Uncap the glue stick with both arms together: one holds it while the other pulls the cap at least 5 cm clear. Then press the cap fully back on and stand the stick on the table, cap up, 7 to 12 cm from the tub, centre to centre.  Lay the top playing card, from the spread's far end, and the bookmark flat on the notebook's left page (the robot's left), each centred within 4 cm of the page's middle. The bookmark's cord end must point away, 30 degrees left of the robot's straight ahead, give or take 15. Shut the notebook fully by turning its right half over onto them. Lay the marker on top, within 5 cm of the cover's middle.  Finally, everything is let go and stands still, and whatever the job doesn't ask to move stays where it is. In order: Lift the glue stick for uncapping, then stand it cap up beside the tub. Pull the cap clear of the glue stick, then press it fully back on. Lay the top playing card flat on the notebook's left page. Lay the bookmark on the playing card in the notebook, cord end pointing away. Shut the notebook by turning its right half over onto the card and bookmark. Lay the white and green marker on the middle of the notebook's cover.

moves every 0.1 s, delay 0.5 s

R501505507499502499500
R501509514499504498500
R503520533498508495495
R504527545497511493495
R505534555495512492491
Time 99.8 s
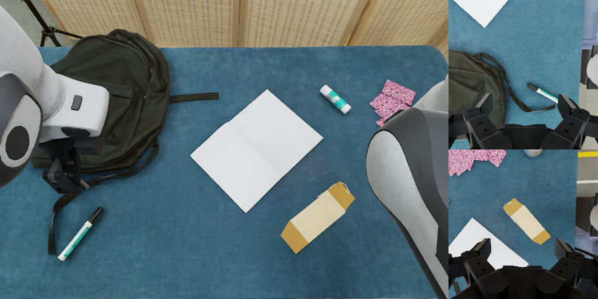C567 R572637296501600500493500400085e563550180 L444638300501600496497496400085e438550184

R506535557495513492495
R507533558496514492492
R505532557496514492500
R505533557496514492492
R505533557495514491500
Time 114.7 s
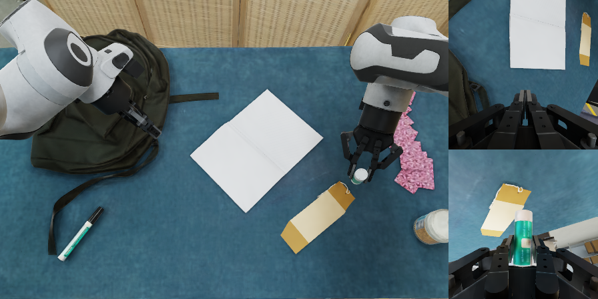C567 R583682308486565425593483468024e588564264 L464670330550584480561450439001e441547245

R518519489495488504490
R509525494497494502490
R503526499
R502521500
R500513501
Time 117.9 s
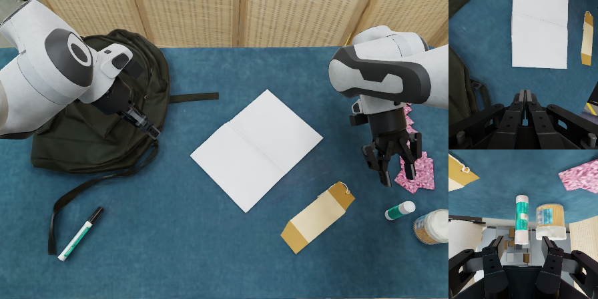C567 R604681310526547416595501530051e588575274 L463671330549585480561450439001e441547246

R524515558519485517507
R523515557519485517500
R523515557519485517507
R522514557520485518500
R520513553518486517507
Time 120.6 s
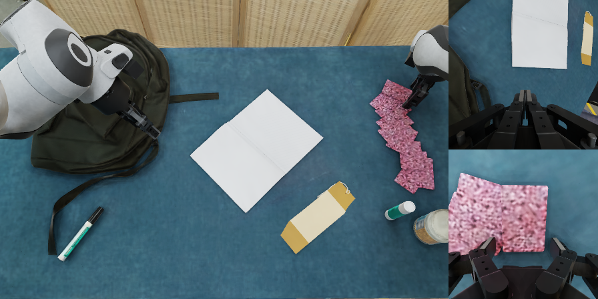C567 R636707378497600494550507586072e612597275 L463671330549585480561450439001e441547246

R498504498500500501491
R498504498500500501491
R498504498
R498504498
R498504498
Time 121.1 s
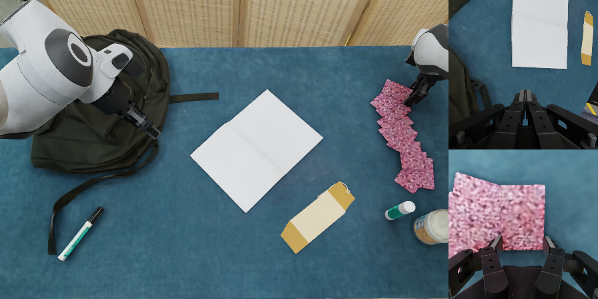C567 R637706379497600494550506586053e612597275 L463671330549585480561450439001e441547246

R498504498
R498498498
R499492498
R497478498
R498464500
R485464494500502500490
R473474487500503500490
R455490478501504499490
R448495474502505499490
R443498471502506499490
R444497472502506500490
R445497473502506500490
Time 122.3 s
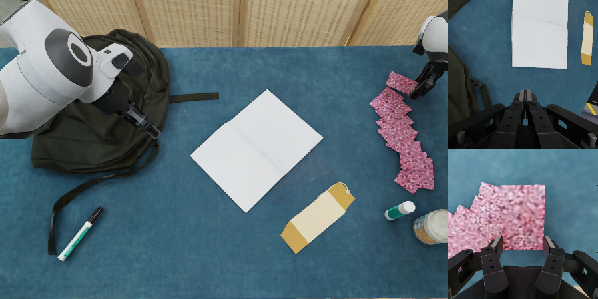C567 R633694377496600493552507585053e610588271 L463671330549585480561450439001e441547246

R444497472501506499490
R444497473501506499490
R443497474502506499490
R445497474502506500490
R445497472502506499490
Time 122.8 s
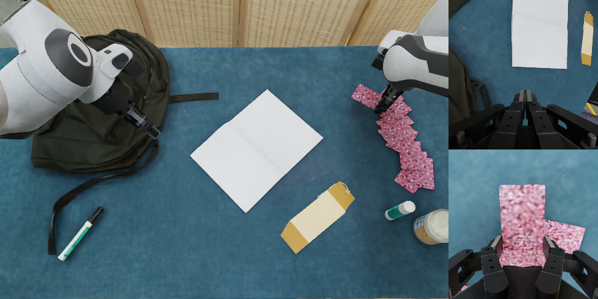C567 R605693363497600495559506580053e602571263 L463671330549585480561450439001e441547246

R444497473502506499490
R444497474502506499490
R444497473501506500490
R445497474501505500490
R445497474501505499490
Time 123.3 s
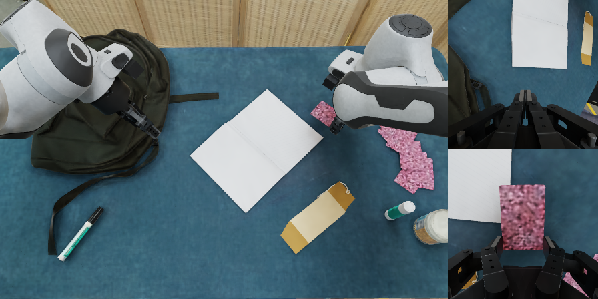C567 R579692349498600496567504574053e591560257 L463671330549585480561450439001e441547246

R444498474502506499490
R444498475502506500490
R444498474502506500490
R453503478501505500490
R460508482501504499490
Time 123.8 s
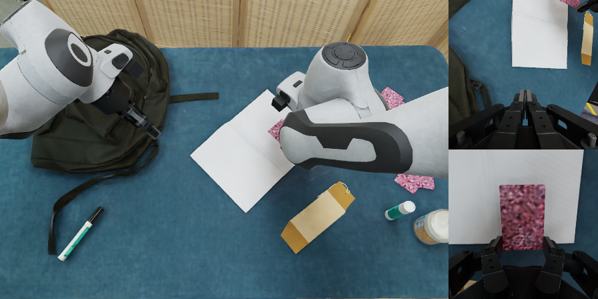C567 R546692332499600497574503567053e576552251 L463671330549585480561450439001e441547246

R478520492501503500490
R488528498
R497527503
R499521505
R498509505
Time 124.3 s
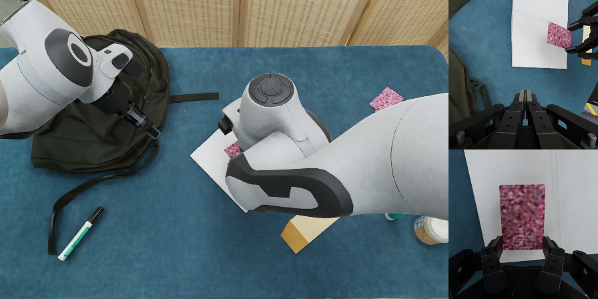C567 R519693318500600499581501559053e566550249 L463671330549585480561450439001e441547246

R499504503
R499500503
R500499503
R499499502
R499499502
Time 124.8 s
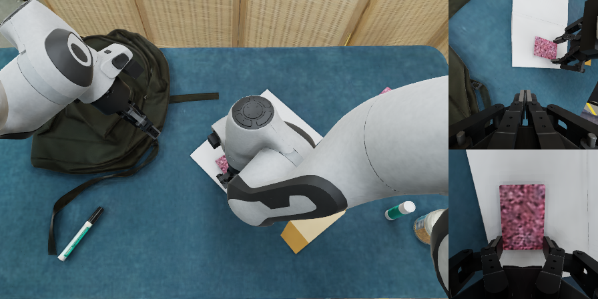C567 R514704315500600499582501558053e565556259 L463671330549585480561450439001e441547246

R499499502
R500500502
hold
hold
hold
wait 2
